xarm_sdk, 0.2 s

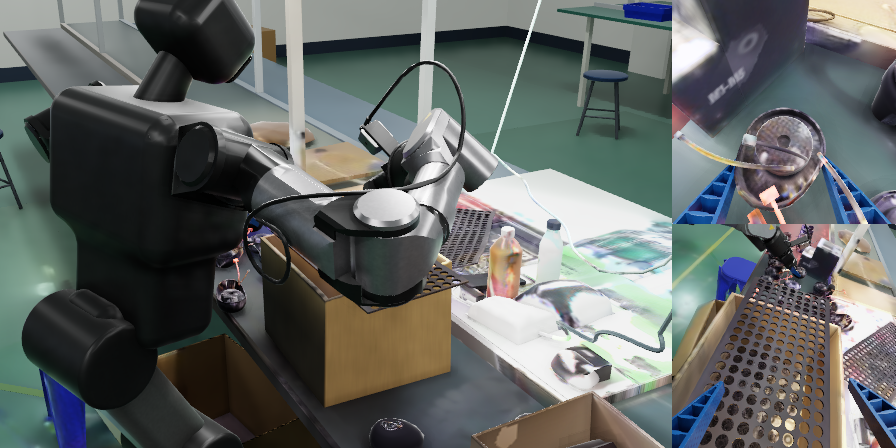R 311 -202 357, 29 78 -55, 94 -14 31, 100. L 580 474 45, 77 15 -62, 18 -98 -1, 65. Camera -689 -1035 844, 68 63 -38, 68 -73 0
right.set_servo_cartesian([311.4, -202.0, 357.0, 150.9, -51.0, 105.2])
right.set_gripper_position(845)
left.set_servo_cartesian([579.9, 473.9, 45.4, -179.4, -52.0, 10.0])
left.set_gripper_position(546)

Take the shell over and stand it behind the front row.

right.set_servo_cartesian([311.6, -202.2, 357.0, 150.8, -51.0, 105.4])
right.set_gripper_position(850)
left.set_servo_cartesian([585.4, 473.5, 32.0, -179.8, -52.2, 10.2])
left.set_gripper_position(258)
